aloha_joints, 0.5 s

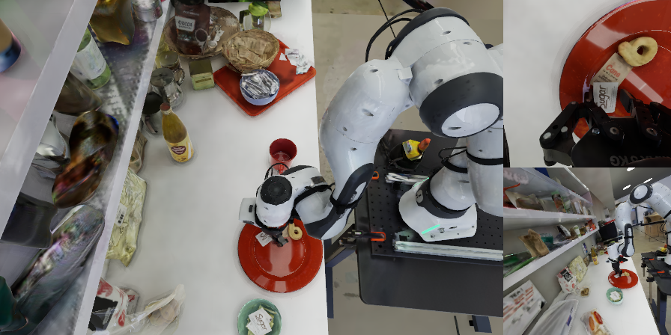R joints -5 31 12 -138 -25 167 -10, 460 97 14, 1 1 -100, -64 77 0, 49. Camera 496 369 1008, 3 -45 -89, -100 -8 0
[-0.086, 0.534, 0.202, -2.416, -0.433, 2.908, -0.181, 0.57]

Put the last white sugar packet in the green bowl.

[-0.083, 0.540, 0.200, -2.407, -0.433, 2.899, -0.177, 0.31]
